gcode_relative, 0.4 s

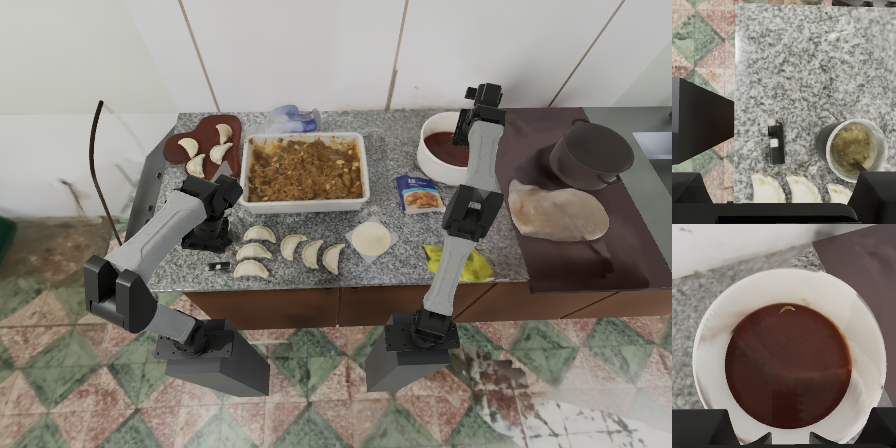R 526 -475 177, 59 -19 -79, -31 -95 0, 31. L 227 228 145, 6 38 -92, 100 0 7, 37. Camera -199 -46 992, 49 -3 -87, -4 -100 2

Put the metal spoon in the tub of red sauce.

M2
